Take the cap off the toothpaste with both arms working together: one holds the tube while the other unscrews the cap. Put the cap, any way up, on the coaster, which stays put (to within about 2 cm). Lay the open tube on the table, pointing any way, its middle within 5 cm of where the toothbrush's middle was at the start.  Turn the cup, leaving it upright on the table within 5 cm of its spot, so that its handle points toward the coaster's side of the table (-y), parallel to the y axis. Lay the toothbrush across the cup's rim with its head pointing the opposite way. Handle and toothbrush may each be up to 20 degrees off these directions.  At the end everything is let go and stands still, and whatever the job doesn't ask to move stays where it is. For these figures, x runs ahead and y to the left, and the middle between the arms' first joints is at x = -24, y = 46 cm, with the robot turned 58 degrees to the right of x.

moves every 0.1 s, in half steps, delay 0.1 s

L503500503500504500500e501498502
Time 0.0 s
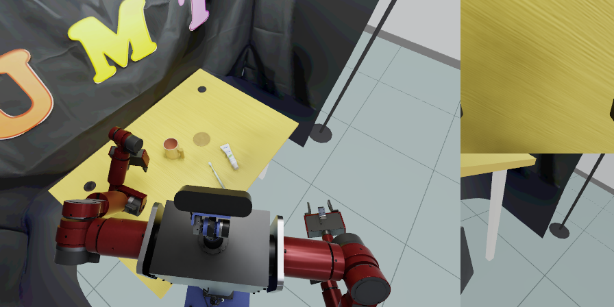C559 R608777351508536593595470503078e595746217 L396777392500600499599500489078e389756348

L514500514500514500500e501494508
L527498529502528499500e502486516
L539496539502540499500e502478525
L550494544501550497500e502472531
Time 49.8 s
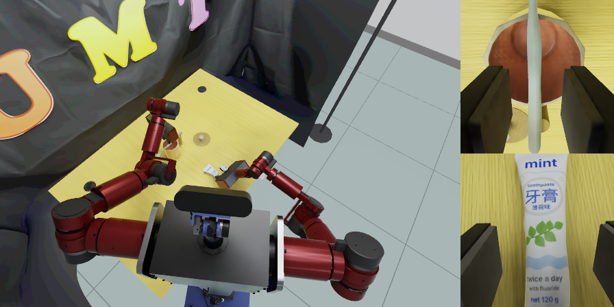C559 R496794394451580536565506576047e587745333 L429772430503600508422497562025e427722361

done
